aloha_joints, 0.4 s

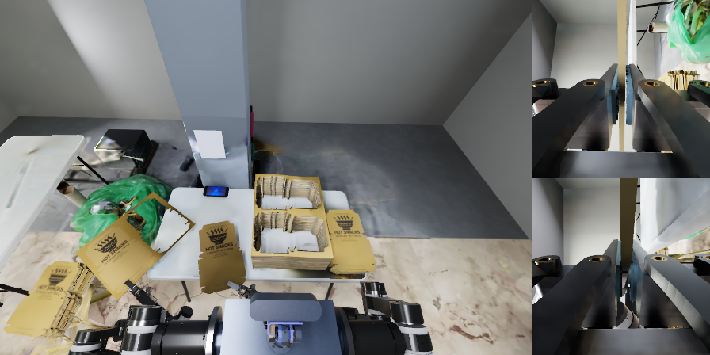R joints -74 83 -59 39 -40 75, 248 204 71, 41 91 5, 0 5 -100, 4. L joints 77 27 -95 -146 -109 118, 255 720 56, 55 83 -1, 0 -1 -100, 5. Camera -46 56 1305, 63 -2 -78, 0 -100 3
[1.343, 0.466, -1.660, -2.540, -1.906, 2.064, 0.05, -1.298, 1.455, -1.034, 0.683, -0.703, 1.313, 0.05]

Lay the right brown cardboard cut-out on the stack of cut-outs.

[1.343, 0.466, -1.660, -2.540, -1.906, 2.064, 0.00, -1.213, 1.179, -1.438, 0.547, -0.598, 1.407, 0.00]
